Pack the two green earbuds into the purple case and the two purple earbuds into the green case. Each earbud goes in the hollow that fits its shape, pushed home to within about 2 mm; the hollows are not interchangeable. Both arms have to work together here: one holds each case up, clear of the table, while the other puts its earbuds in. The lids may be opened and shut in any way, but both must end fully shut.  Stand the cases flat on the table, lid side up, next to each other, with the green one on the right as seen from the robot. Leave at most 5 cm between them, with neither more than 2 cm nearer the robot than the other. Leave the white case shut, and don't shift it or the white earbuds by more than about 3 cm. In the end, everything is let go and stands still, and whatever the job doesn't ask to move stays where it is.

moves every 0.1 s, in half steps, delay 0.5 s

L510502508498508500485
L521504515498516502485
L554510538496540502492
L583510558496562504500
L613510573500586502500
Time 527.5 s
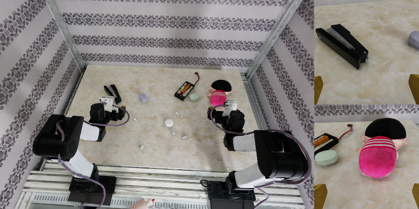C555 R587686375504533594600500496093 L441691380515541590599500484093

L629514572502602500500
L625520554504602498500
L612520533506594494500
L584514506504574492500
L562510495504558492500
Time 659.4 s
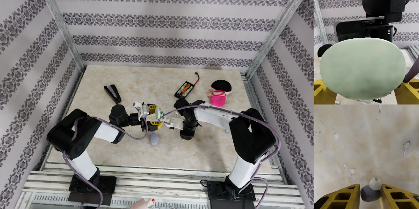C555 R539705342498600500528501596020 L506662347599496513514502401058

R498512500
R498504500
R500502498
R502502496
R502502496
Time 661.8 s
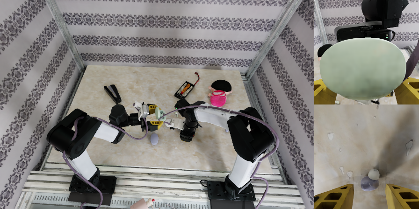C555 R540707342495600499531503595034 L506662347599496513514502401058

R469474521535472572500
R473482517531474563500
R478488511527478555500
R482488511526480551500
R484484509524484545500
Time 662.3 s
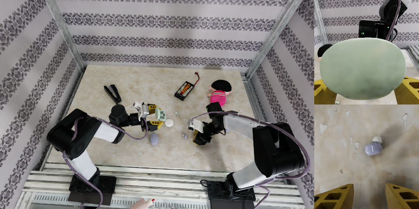C555 R549705339450586503526512596034 L506662347599496513514502401058

R486482509522486539500
R484478509519488529500
R486476507517490523500
R488476505513492517500
R490478504511494516500
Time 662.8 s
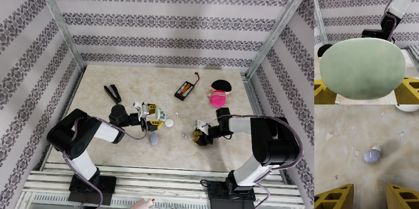C555 R548707340426567506516508598034 L506662347599496513514502401058

R490482502509496514500
R492482504507496512500
R492486502504498510500
R496490502504498508500
R498492502
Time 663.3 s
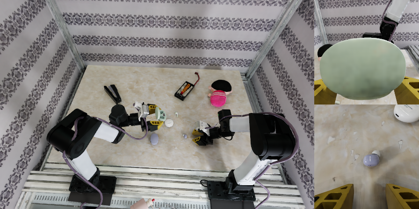C555 R547707341420559507511504599034 L506662347599496513514502401058

R500496502
R500500500
hold
hold
R490508502
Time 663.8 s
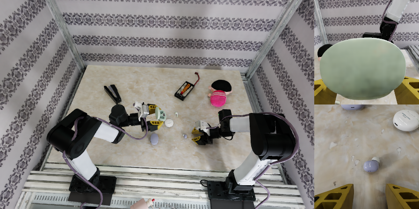C555 R546705341416554508510501600034 L506662347599496513514502401058

R480514505498502498500
R472518503
R470518501496504498500
R474516505496506498500
R480514509498508498500
R482514509498508496500
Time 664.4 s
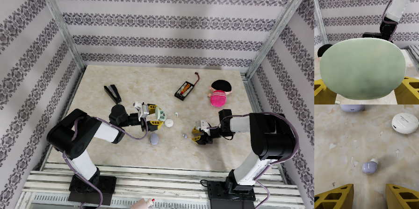C555 R546705342416554508509499600034 L506662347599496513514502401058

R486512507498506496500
R486512509498506494500
R486514509498506494500
R488516505496504494500
R494514502496504492500
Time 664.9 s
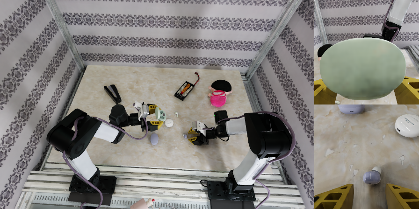C555 R541707341415552508510501599034 L506662347599496513514502401058

R498512504498504492500
R498510504498504492500
R498510504500504492500
R498510502498504492500
R500508502498504494500
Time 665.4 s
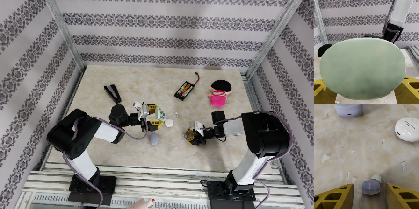C555 R539708342415552509511501599034 L506662347599496513514502401058

R502506502
hold
hold
hold
hold
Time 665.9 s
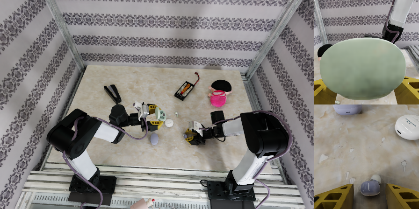C555 R538709342416553509512501599034 L506662347599496513514502401058

R498502498500500498495
R498502496500500498495
R498502496500500500495
R500500496498500500495
R500500496498500500495
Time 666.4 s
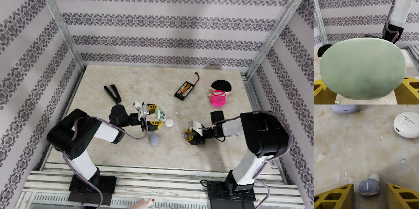C555 R538709343416554510513502599034 L506662347599496513514502401058

R500500496498500500495
R500500494498500500495
R500500494498500500495
R500500494498500500495
R500500494498500500495
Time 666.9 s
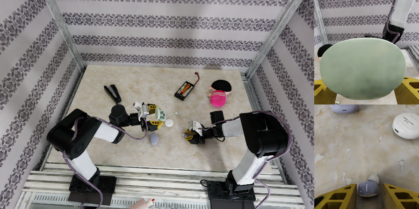C555 R538709343417554511513500599026 L506662347599496513514502401058

R500500494498500500495
R500500494498500500495
R500500496498500500508
hold
hold
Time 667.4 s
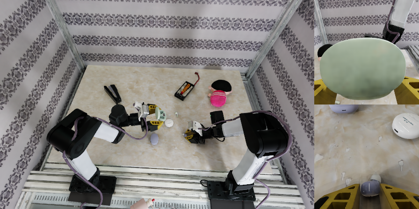C555 R538709343417554511513500599020 L506662347599496513514502401058

R500488496 L500498496500502500500
R500474498 L500496494
R498452498492502500500 L501488486500506498500
R494430504490504500500 L501482476500510496500
R482416511474512503500 L500470462500516494500
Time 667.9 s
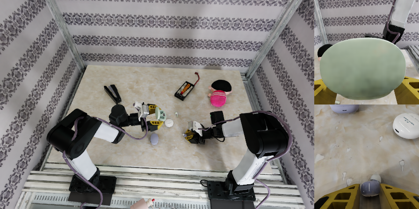C555 R538709343417554511513500599020 L506662347599496513514502401058

R473410515460520504500 L500460448500522492500
R462396510436532501500 L499450434500526490500
R456386500414542500500 L498450424500530492500
R451368490402552497500 L496456420498532494500
R453360480392558493500 L492464418496532496500
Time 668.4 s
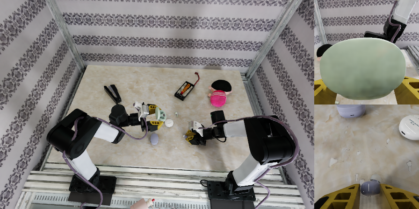C555 R537703340418556508515509598020 L506661346599496512512502401058

R456356464385562487500 L490474424492530498500
R458354456383566483500 L491480428492528500500
R463352444385568477500 L491484438492524502500
R469352435385570473500 L491486442492522502500
R477350427388572467500 L492492452492518502500
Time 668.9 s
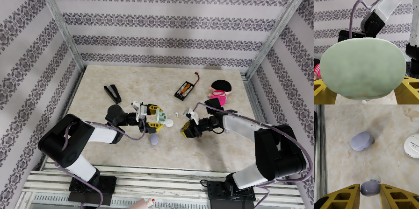C555 R529686339419558499532547582020 L506651337599489498498505400058

R482350421390574463500 L492498458492514504500
R486364423400568465500 L494504466492510504500
R489380426410564464500 L495506472492508504500
R484426457437546473500 L497512480490506506500
R473460485459532482500 L497516486488504507500
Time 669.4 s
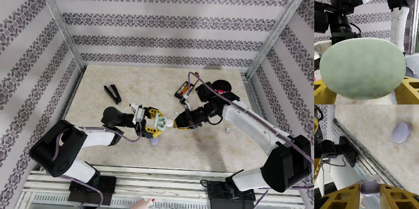C555 R519659329424563485560578519020 L505645327598487483484506402058

R466492512477520489500 L497514488488504505500
R461500524490512494500 L497516488488502505500
R459496528500508500500 L497514488490502504500
R457492530508504506500 L498512492492502504500
R459492532510504508500 L498504496
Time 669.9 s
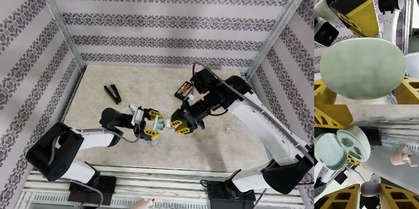C555 R514636315429567476570560461020 L505643323597487478479507403058

R460492534512502509500 L500504498
R468490534514502509500
R473488531515502511500
R479486531513502511500
R481486529512502509500
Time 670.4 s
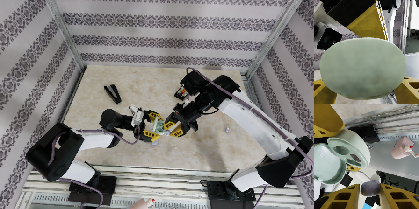C555 R509639314434569471572547449020 L505644322597488477478503403058

R483486525512500509500
R483486525510500510500
R485486523510500508500
R489488519508500506500
R493488512506500506500
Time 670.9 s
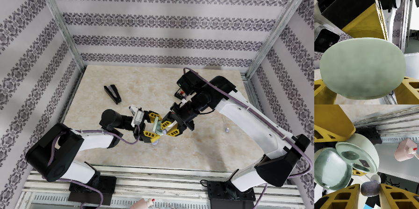C555 R507640315433569472571548449020 L505645322597488477477502403058

R498492506
hold
hold
hold
hold
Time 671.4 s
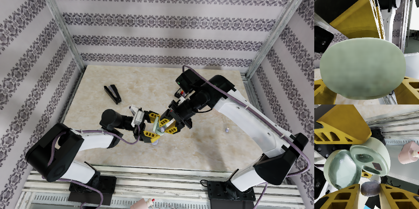C555 R505639317431568475570552451020 L505645322597488477477501403058

hold
R500506498502498500500
R498512498502496498500
R498512498
R498518498
R496522498
R496526498
R498530498
R500528494
R502522494
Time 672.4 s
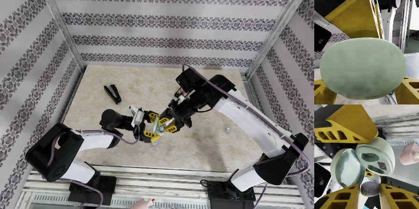C555 R504638318431568476569554452020 L505645322597488477477501403058

R502520494
R502518492
R502518492
R502516492
R502508496
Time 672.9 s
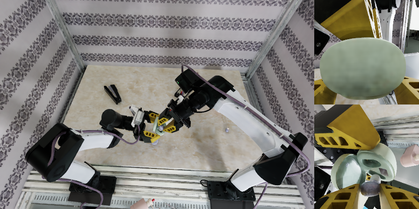C555 R504639319430568476569555452020 L505645322597488477477501403058

R502504498
hold
hold
hold
hold
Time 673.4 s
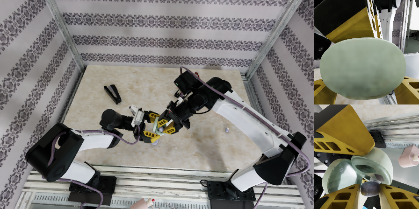C555 R504642318431568475570553452020 L505645322597488477477501403058

L500496500
L500496500
L500496502
L500496502
L500496500
L500496502
L500496500
L500496500
L500496500
L500496502
L500496502
L500496500
hold
R504500498500500500514
R506500498500500500507
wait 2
R496500504
R496500504
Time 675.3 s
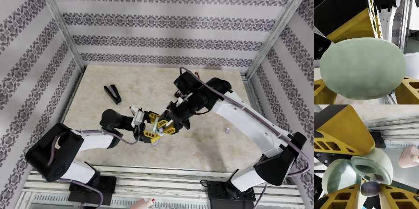C555 R504642318431568475570553453024 L505645322597489477477501403058

R496500504
R496500504
R496500504
R496500502
R496500502
R496500502
R496500502
R496500500
R496500500
R496500502
R496500502
R496500502
R494494500498500500495
R490488498498500500495
R484490499500500502495
R478490501502500504495
R478492501504500504495
R476496503504500506495
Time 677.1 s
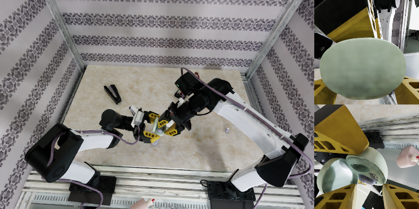C555 R505642317432569475571553453025 L505645322597488477477501403058

R476498505504500506495
R474498505506500508495
R478490505506500508495
R486482505506500506495
R506472502502502502495
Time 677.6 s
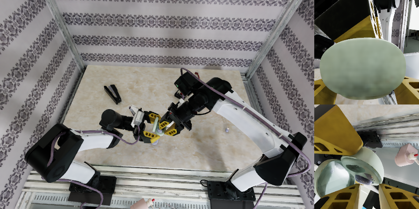C555 R505642316434570474572550452018 L505645322597488477477501403058

R520460499
R522456497
R526462493 L498504498
R524474489 L498504498
R519478487 L498504498
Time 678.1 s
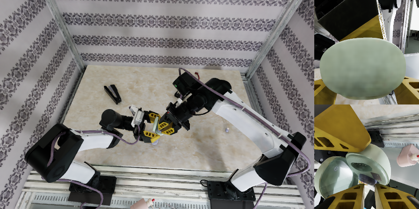C555 R504642316433569474572552453008 L505645322597488478478501402058

R516478489 L498504498
R514478491 L498504498
R512478491 L498504498
R512478491 L498504498
R510482492 L498504498
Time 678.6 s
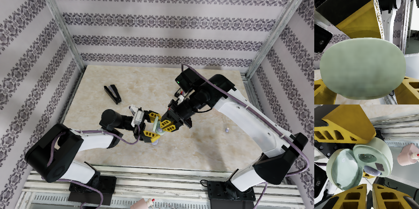C555 R505638317432569475571553454005 L505644322597488478478502402058

R508486492 L500504498
R506486492 L500504498
R506486494
R504488496
R502492498
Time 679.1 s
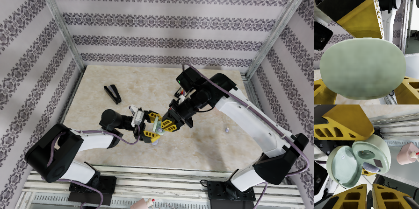C555 R506637317432569475571553454005 L505644322597488478478502403058

hold
hold
hold
hold
hold
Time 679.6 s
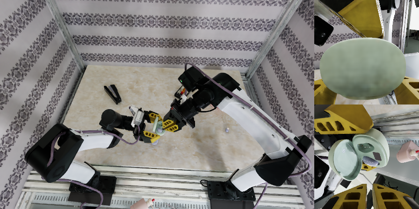C555 R507635316432569475571554454005 L505644322597488477477502403058

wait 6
R508510504504498498530
R518518507508494498530
R547538516518486495515
R573560523528478493500
R605586525539468486500
R623598526549460484500
R635604526557454483500
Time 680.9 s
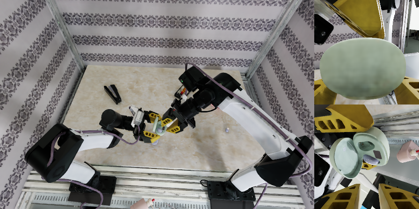C555 R507635317431569476570555455034 L505644322597488477477502403058

R637608528559450481500
R637608528561446481500
R636608530563442479500
R634608536565442481500
R632606540567440481500
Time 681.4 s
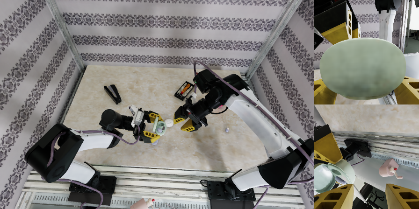C555 R525648325436575483576560475034 L505644322597488477477502403058

R630606544569440481500
R630606544569440479500
R628606546569438477500
R628606548567438477500
R626608548565440477500
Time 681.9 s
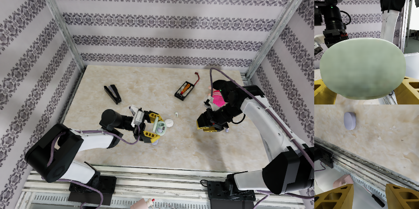C555 R550665330444582493582557509034 L505644322597488477477502403058

R626614546561440477500
R612606541555444477500
R598594538551448480500
R571576531545454486500
R555564523538460490500
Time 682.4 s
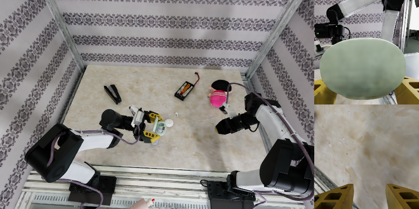C555 R576682339450586513579538549034 L505645322597488477477502403058

R531550515528468495500
R516538507518476497500
R502526502512484499500
R496520498506490502500
R492518496502494504500
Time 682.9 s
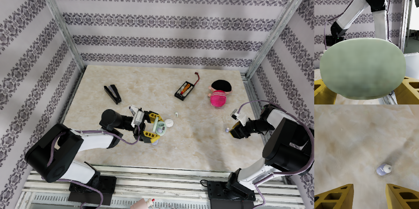C555 R600699347455585529565509576034 L505645322597488477477502403058

R490518492498496504500
R490518490496498506500
R489518488496498506500
R489518488496498506500
R492514490
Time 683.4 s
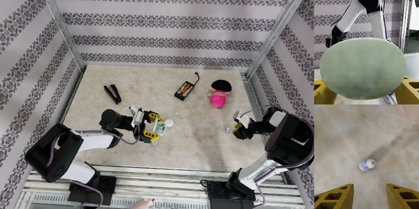C555 R603702349455583532558499582034 L505645322597488477477502403058

R494508492
R496504496
hold
hold
hold
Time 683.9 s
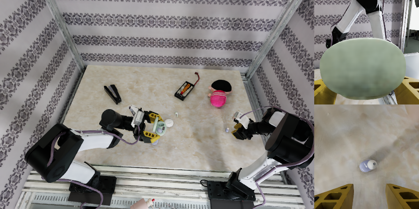C555 R602703349454583532557500582034 L505645322597488477477502403058

hold
R500486500
R500474500
R502470508498472498500
R505468516498444496500
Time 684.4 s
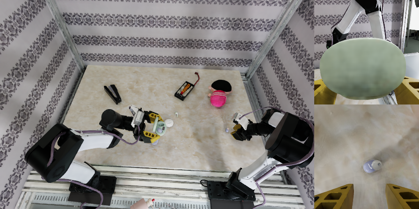C555 R602704348452582531556502583034 L505645322597488477477502403058

R507482520500428498500
R498504504496424500500
R483518481490444502500
R481516473488464501500
R485504475490480498500
R491498480490486496500
R491498482490490498500
R491498482488492499500
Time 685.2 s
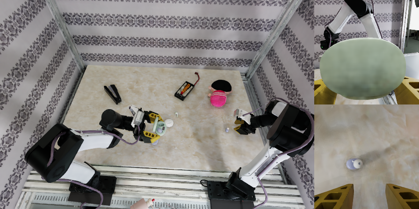C555 R605703355446582520531497595034 L505645322597488477477502403058

R491498482488494499500
R491498482488494499500
R493498486490494498500
R498498492492496498500
R502498496
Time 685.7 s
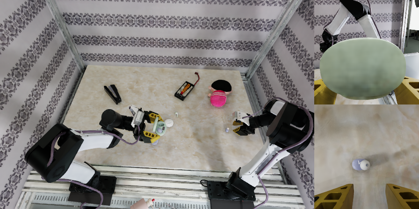C555 R604704354444581515521496598034 L505645322597488477477502403058

hold
hold
hold
hold
hold
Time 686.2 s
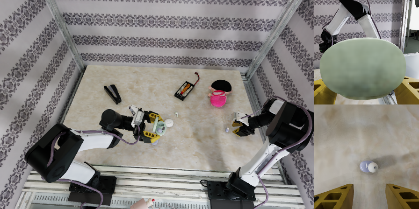C555 R603704352444582509518501598034 L505645322597488477477502403058

R492506504
R486514505
R478520507
R478524505
R480526503
R484524505502506500500
R484524507502506500500
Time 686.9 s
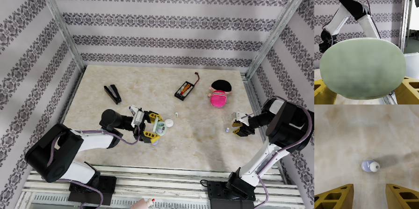C555 R602704351444582508517502599034 L505645322597488477477502403058

R488518507502506500500
R488518507502506500500
R486518507502506502500
R488518505502506502500
R490514504502506502500
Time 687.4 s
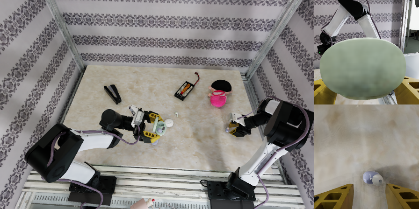C555 R599707351444583506515503599034 L505645322597488477477502403058

R494512504502508502500
R494510504502508502500
R494510502502506502500
R494510502502506502500
R494506504502504502500
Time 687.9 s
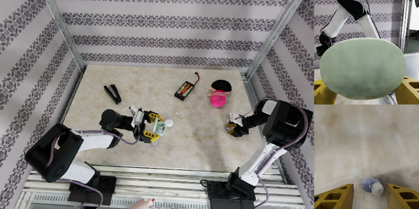C555 R597708352444583506514502599034 L505645322597488477477502403058

R496502506
R498498506
R498498502
hold
hold
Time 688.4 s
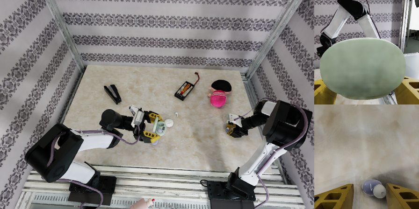C555 R597710351445583507516503599034 L505645322597488477477502403058

hold
hold
R500498500500500500495
R500496498500500500495
R500496498500500500495
